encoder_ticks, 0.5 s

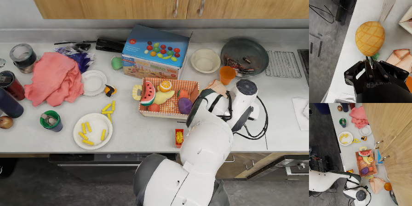R joints -22 36 -10 -96 5 135 28, 593 -363 39, 3 -6 -100, 88 48 -1, 11. Camera 157 -56 1073, 46 2 -89, 4 -100 0
1795,2459,1934,953,2105,3584,2362,11

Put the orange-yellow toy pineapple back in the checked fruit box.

1787,2452,1944,949,2103,3586,2307,78
